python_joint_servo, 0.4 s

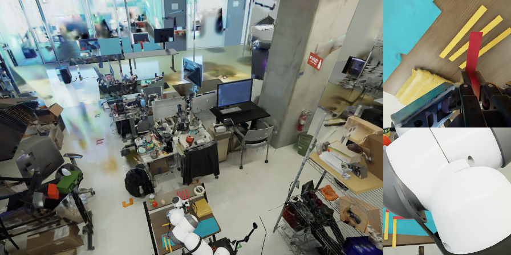R joints 45 49 -40 -107 21 153 49, 669 29 139, 18 -28 -94, 77 64 -5, 11. Camera -528 370 2040, 77 -27 -57, -33 -95 0
arm.servo_j([0.791, 0.863, -0.706, -1.866, 0.369, 2.671, 0.856])
arm.gripper.move(0.011)

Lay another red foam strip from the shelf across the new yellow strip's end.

arm.servo_j([0.888, 0.883, -0.762, -2.004, 0.450, 2.681, 1.190])
arm.gripper.move(0.000)
